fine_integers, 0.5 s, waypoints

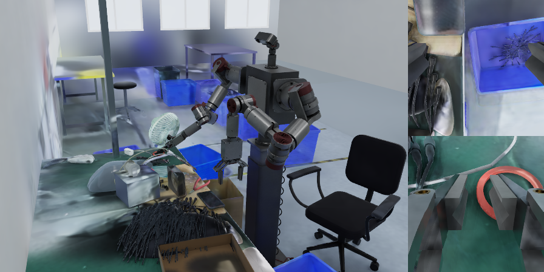R 512 -281 24, 69 -40 -61, -50 -87 0, 21. L 349 394 124, 0 -2 -100, -100 -4 0, 82. Camera 938 1675 853, -32 -88 -34, -94 34 0
51242,-28131,2370,25393,-6773,12492,2104,34876,39381,12392,22567,-21713,240,8172

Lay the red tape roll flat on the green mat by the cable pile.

51932,-28601,1468,25357,-6823,12557,0,34868,39353,12401,22563,-21715,241,8252
